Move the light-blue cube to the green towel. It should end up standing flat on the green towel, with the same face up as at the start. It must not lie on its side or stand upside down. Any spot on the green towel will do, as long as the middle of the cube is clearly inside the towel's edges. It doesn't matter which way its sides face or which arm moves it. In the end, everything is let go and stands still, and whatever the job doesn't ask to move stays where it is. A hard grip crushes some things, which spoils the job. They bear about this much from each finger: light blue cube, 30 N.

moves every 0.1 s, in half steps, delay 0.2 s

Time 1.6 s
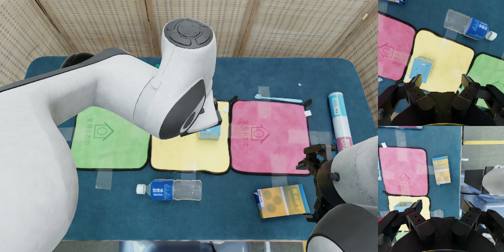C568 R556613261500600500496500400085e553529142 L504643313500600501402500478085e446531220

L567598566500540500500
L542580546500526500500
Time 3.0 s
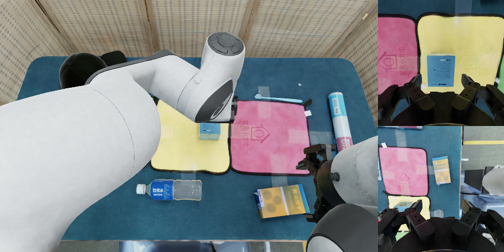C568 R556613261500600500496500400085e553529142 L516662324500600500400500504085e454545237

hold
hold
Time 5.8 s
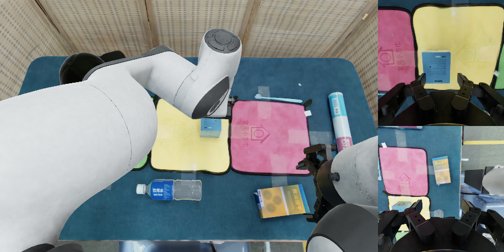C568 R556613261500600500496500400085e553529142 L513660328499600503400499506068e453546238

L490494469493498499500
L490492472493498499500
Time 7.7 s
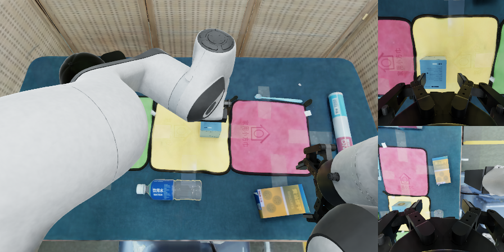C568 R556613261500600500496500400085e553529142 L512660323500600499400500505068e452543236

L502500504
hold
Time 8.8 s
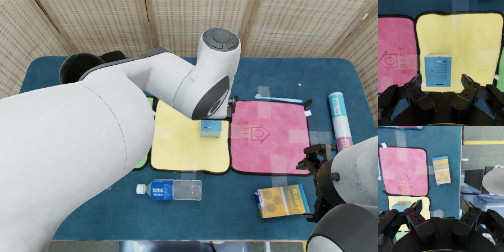C568 R556613261500600500496500400085e553529142 L516660325501600500400501507085e454545237

L502506504
L497500503
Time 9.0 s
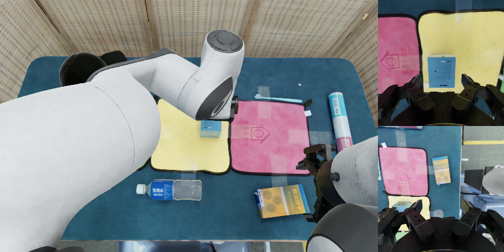C568 R556613261500600500496500400085e553529142 L518662325502600500400502507085e454546238

L496498502
L496496502
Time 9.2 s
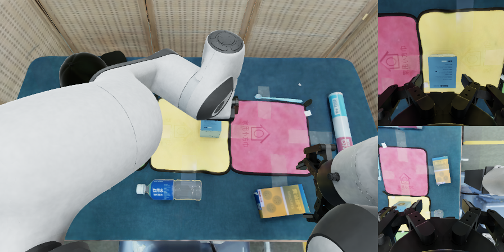C568 R556613261500600500496500400085e553529142 L518662326502600500400502507085e455547239

L496498502
hold
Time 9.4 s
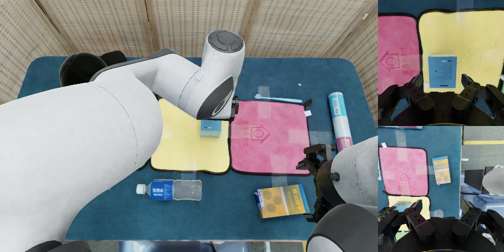C568 R556613261500600500496500400085e553529142 L518662326501600499400501506085e455547239

hold
hold
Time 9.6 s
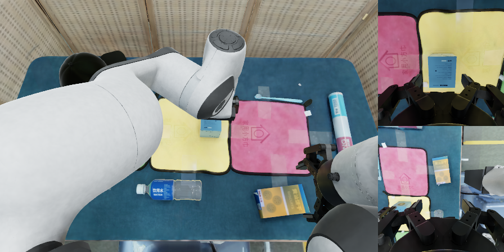C568 R556613261500600500496500400085e553529142 L518662326500600500400500506085e455547239

hold
hold
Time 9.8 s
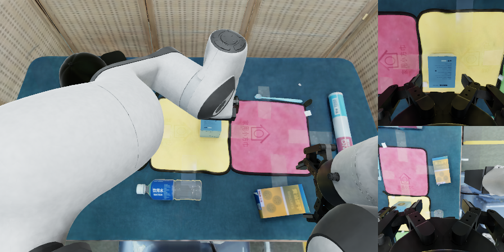C568 R556613261500600500496500400085e553529142 L518662326500600500400500505085e455547239

hold
hold
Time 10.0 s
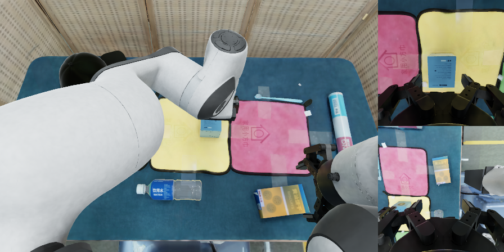C568 R556613261500600500496500400085e553529142 L517662326499600500400499505085e455547239

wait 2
L501506501
L503510503
L503514505
L505518507
L505520507
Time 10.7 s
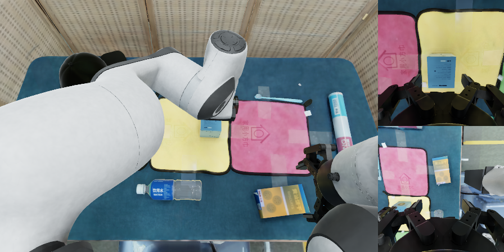C568 R556613261500600500496500400085e553529142 L517663326499600500400499505085e455547239

L505520507
L505520507
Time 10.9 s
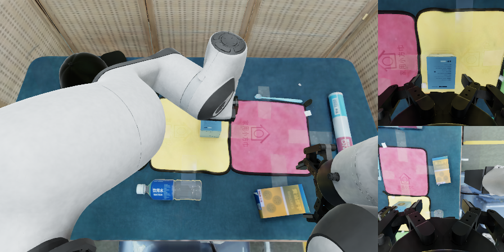C568 R556613261500600500496500400085e553529142 L517664326499600499400499506085e455548239

L506520508
L508516510
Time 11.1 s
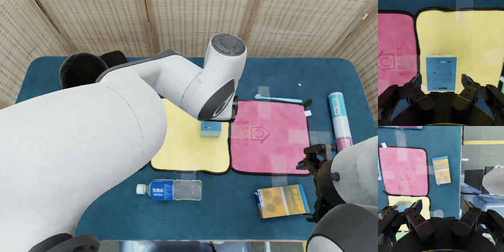C568 R556613261500600500496500400085e553529142 L517666326498600499400499506085e456549240

L508516510
L508516510
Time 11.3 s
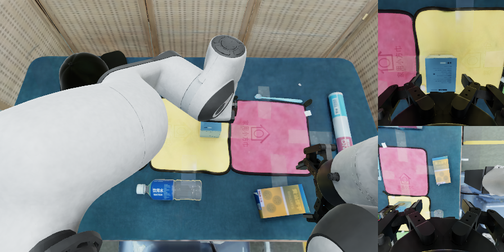C568 R556613261500600500496500400085e553529142 L517667325498600498400498506085e456550241

L508520510
L508520510
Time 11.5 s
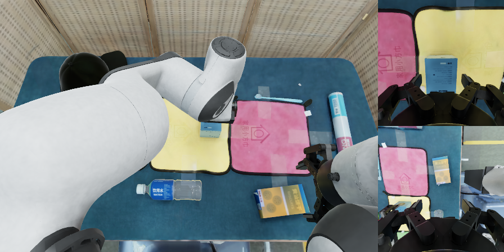C568 R556613261500600500496500400085e553529142 L517668325498600498400498506085e456550241

L508522510
L508518510
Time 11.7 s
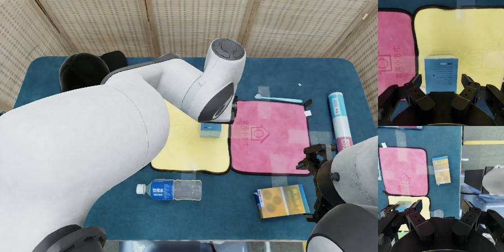C568 R556613261500600500496500400085e553529142 L517669325498600498400498506085e456551241

L506518511
L506518511
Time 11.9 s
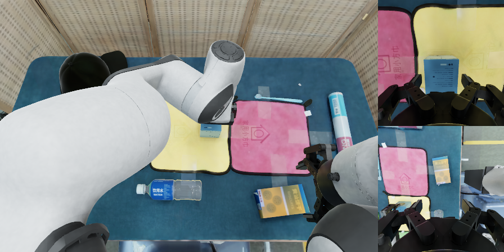C568 R556613261500600500496500400085e553529142 L517671325498600498400498506085e457551242

L506520511
L506520508
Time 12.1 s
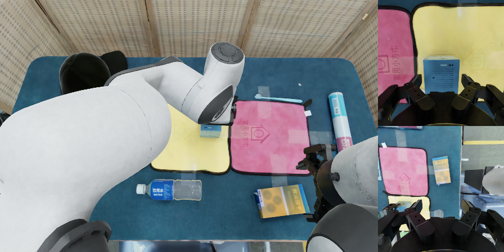C568 R556613261500600500496500400085e553529142 L517672326498600498400498506085e457552242

L506522508
L508516510
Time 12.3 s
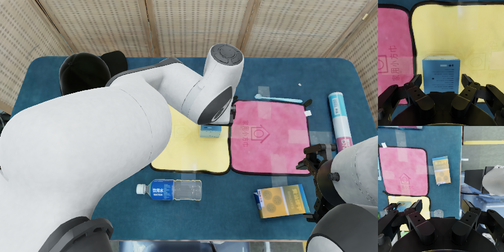C568 R556613261500600500496500400085e553529142 L517673326498600498400498506085e457552243

L508516510
L508516510
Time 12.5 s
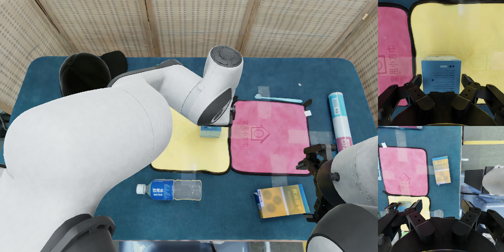C568 R556613261500600500496500400085e553529142 L517675325498600498400498506085e457553243

L508514510
L508510510504500496483
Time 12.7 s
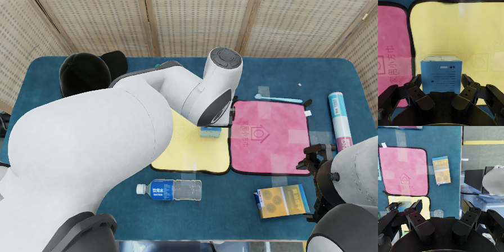C568 R556613261500600500496500400085e553529142 L517676326498600498400498506085e457554243

L508506510504500496483
L508502510504500496486
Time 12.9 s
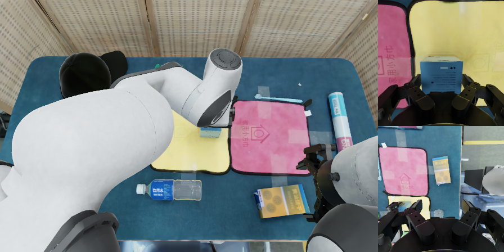C568 R556613261500600500496500400085e553529142 L517677325498600498400498506082e458554244

L506500508
L506500508
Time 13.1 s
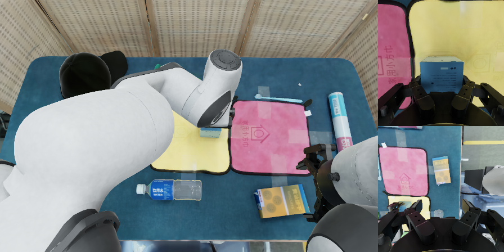C568 R556613261500600500496500400085e553529142 L517677326498600498400498506070e458554244

L505500507
L502502504
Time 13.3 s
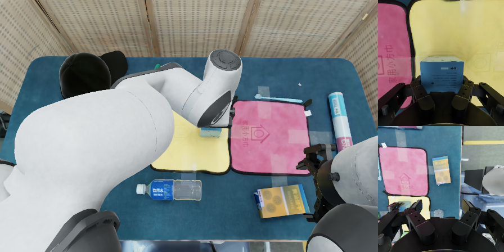C568 R556613261500600500496500400085e553529142 L518677326499600499400499506068e458554244

hold
hold
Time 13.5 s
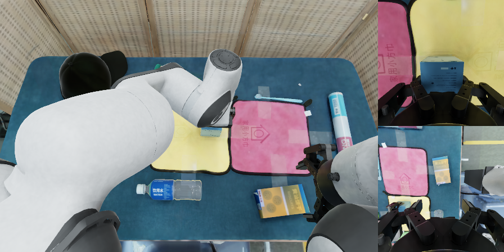C568 R556613261500600500496500400085e553529142 L518677327499600500400499506068e458554244

hold
hold
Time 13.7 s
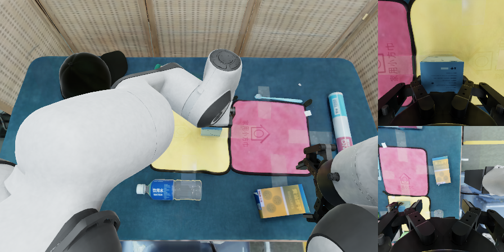C568 R556613261500600500496500400085e553529142 L518677327500600500400500506068e458554244

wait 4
L499492499
L499484499
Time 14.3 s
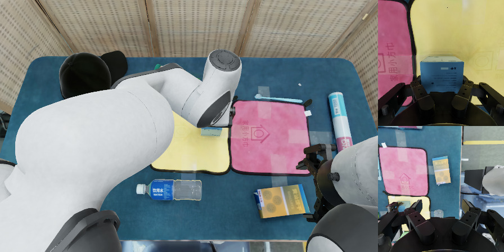C568 R556613261500600500496500400085e553529142 L518677327500600500400500506068e457554244

L497464497
L494444497
L487418496
L481396491
L472396483
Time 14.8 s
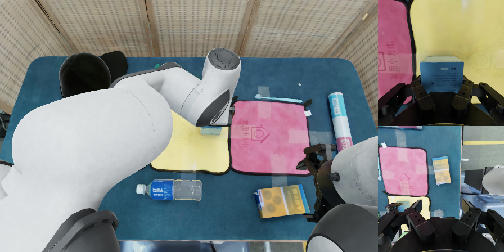C568 R556613261500600500496500400085e553529142 L518674329500600502400500505068e457553243

L465406476495502503500
L472434472493502502500
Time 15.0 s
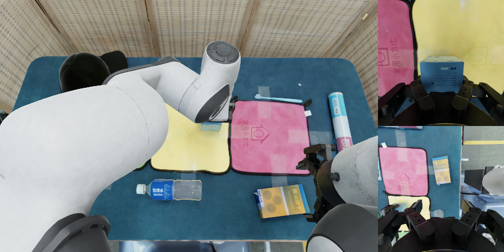C568 R556613261500600500496500400085e553529142 L516668330501600503400501504068e455551242

L481458470492504500500
L491474468492504500500
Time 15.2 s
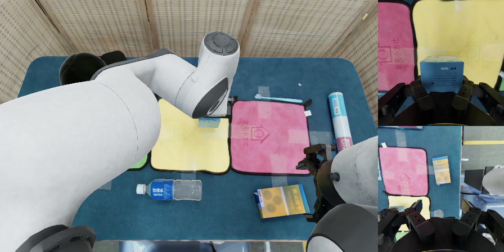C568 R556613261500600500496500400085e553529142 L514663330500600504400500504068e454548240

L497480470492504500500
L500480473492502500500
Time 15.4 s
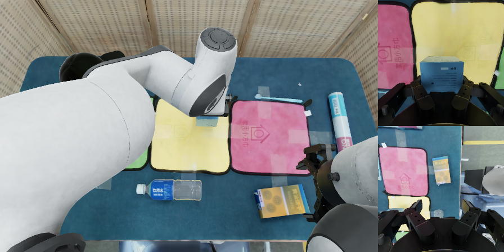C568 R556613261500600500496500400085e553529142 L513662330500600503400500504068e453547239

L500476476493502502500
L499476480494502500500
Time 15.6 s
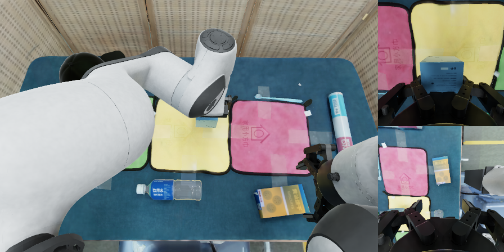C568 R556613261500600500496500400085e553529142 L513663329500600502400500505068e453547239

L498480487
L497490492
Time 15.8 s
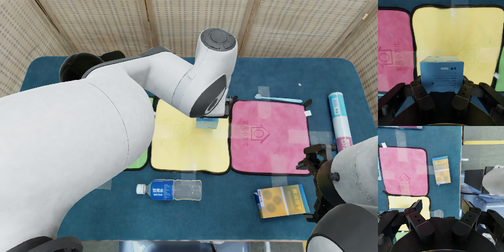C568 R556613261500600500496500400085e553529142 L513661327500600501400500505068e453546238

L496498496
L497504500
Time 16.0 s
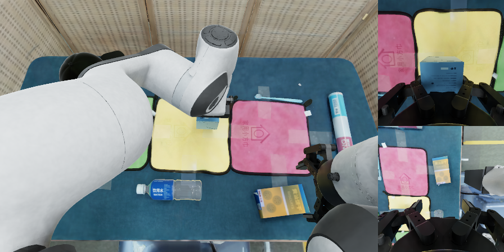C568 R556613261500600500496500400085e553529142 L513659327500600500400500506068e453545238

L499506501
L503506503
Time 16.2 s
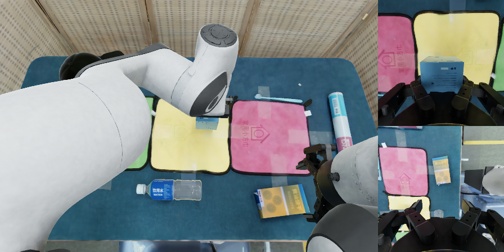C568 R556613261500600500496500400085e553529142 L513659326500600500400500506068e452545237

L504504504
L504502504
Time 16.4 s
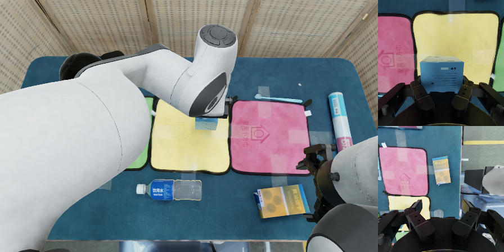C568 R556613261500600500496500400085e553529142 L512659326500600499400500505068e452545237

L504502504
L503502505
L503502505
L503502505
L503502505
L503502505
L503502505
L503502505
L503502505
L502502504
L502502504
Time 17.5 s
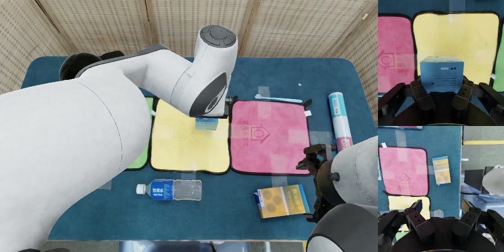C568 R556613261500600500496500400085e553529142 L513659326500600499400500506068e452545237

hold
hold
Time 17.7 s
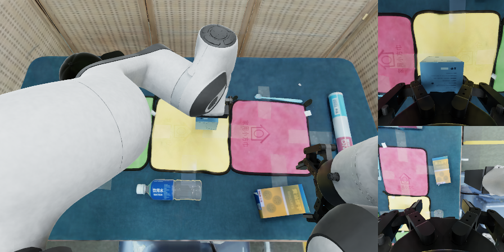C568 R556613261500600500496500400085e553529142 L513660326500600499400500505068e452545238

hold
hold
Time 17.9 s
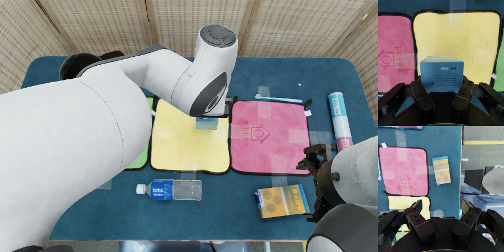C568 R556613261500600500496500400085e553529142 L513660327500600499400500505068e452545238

hold
L484500499
L469500499
L433500496
L399500493
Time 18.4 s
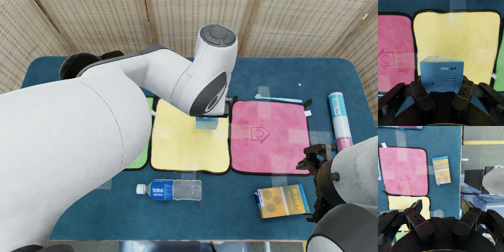C568 R556613261500600500496500400085e553529142 L512660327500600500400500505068e452545238

L359498486
L330492479
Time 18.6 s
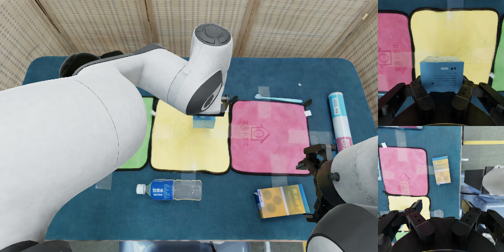C568 R556613261500600500496500400085e553529142 L508661329500600500400500505068e450545238

L313486474
L307484469
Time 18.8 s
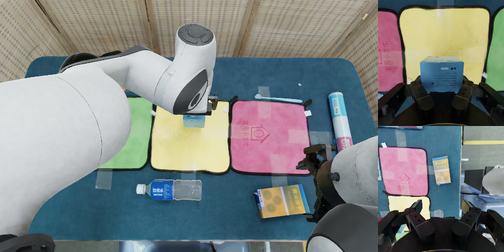C568 R556613261500600500496500400085e553529142 L497662330501600499400501505068e446543237

L311488465
L315494463
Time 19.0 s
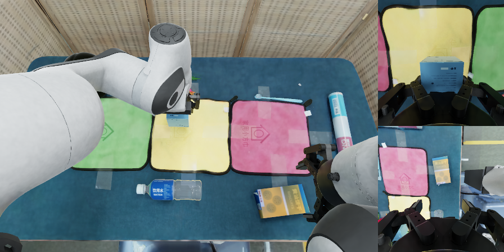C568 R556613261500600500496500400085e553529142 L482662330501600499400501505068e441540236

L325504461
L334512463
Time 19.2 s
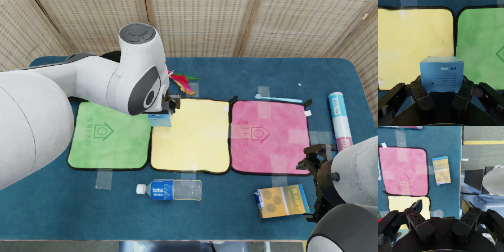C568 R556613261500600500496500400085e553529142 L468662330501600499400501504068e437538234

L352522467
L369530469
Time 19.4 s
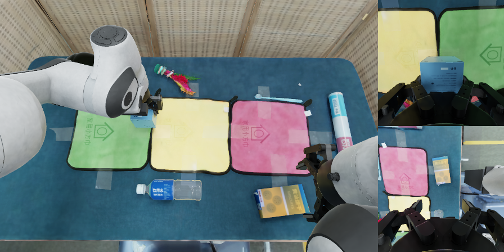C568 R556613261500600500496500400085e553529142 L455663329500600499400500504068e433536232

L399542471
L421550474
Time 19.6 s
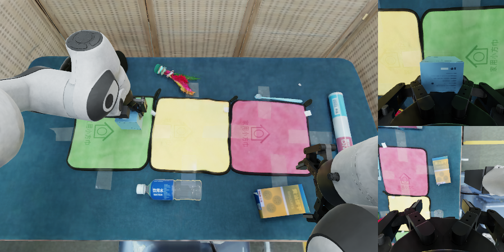C568 R556613261500600500496500400085e553529142 L443665328500600500400500504068e430536232

L454558480
L475562483
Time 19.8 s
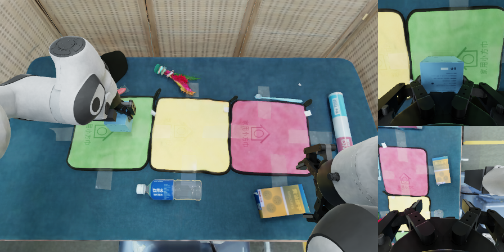C568 R556613261500600500496500400085e553529142 L436668327500600500400500504068e428536232

L491554486
L497542489
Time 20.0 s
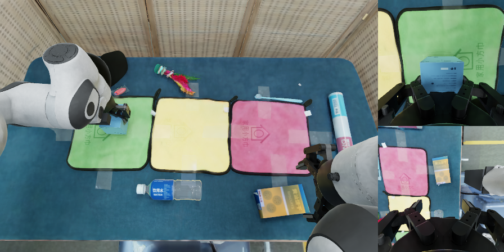C568 R556613261500600500496500400085e553529142 L433672326500600500400500504068e427538234

L498524490
L497510492
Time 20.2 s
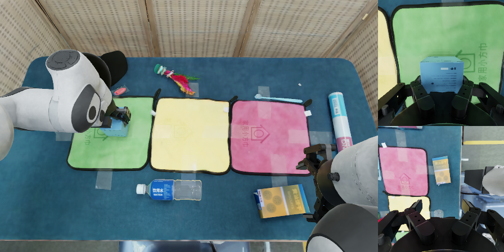C568 R556613261500600500496500400085e553529142 L433676326501600500400501504068e426539236

L495506490500502503517
L495506490500502503517
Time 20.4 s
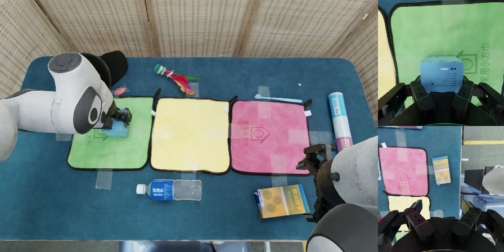C568 R556613261500600500496500400085e553529142 L433677326501600500400501504068e426540236

L496500486500502503515
L496492480500504503505
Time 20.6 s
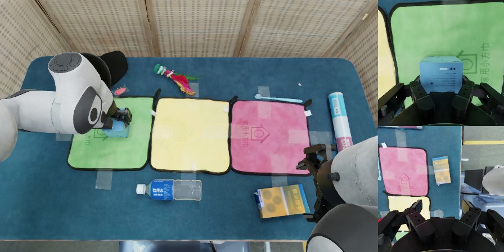C568 R556613261500600500496500400085e553529142 L433677326501600500400501504080e426540236

L496476478
L497458476
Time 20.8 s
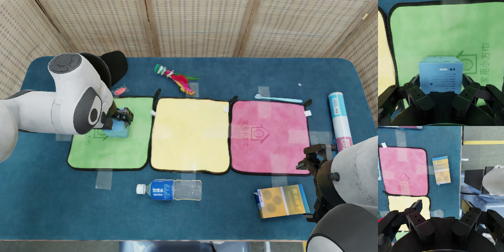C568 R556613261500600500496500400085e553529142 L433677326501600500400501505085e426540236

L496434478
L496414478
